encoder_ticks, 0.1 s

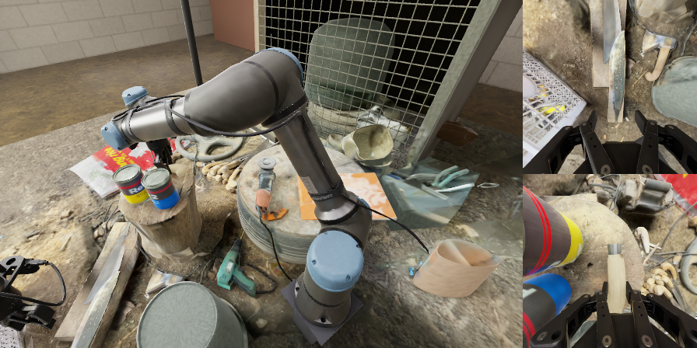R joints -64 -125 -78 -72 87 -31, 684 -169 304, -2 -7 -100, 83 -56 2, 36. L joints -73 -91 -138 -44 91 51, 375 309 232, -5 -3 -100, -56 -83 5, 74. Camera -135 -40 919, 61 -43 -66, -59 -81 -1
1315,628,1164,1233,3036,1697,36,1223,1009,478,1550,3081,2633,74

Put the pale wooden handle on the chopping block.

1315,627,1163,1236,3037,1698,8,1223,1009,478,1550,3081,2633,74
